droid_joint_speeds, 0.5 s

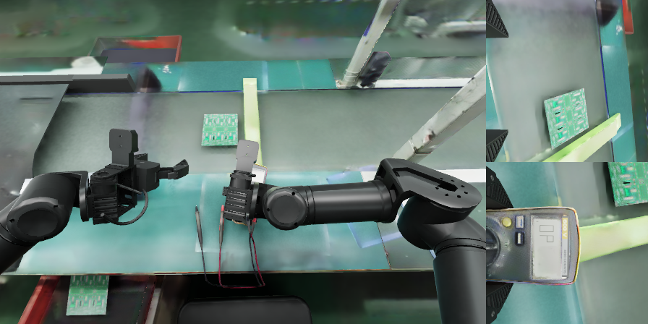R joints -75 -28 94 -115 -136 -13 -89, 420 -16 55, 36 -7 -93, -19 -98 -1, 86. L joints -34 70 -32 -128 108 42 52, 501 217 137, 69 -14 -71, -19 -98 1, 107. Camera 158 4 717, 50 -1 -87, -2 -100 0

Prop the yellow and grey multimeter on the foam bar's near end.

[-0.14, 0.03, 0.25, 0.01, -0.09, -0.15, 0.17, 0.34, 0.00, 0.00, 0.00, 0.00, 0.00, 0.00, 0.00, 0.00]
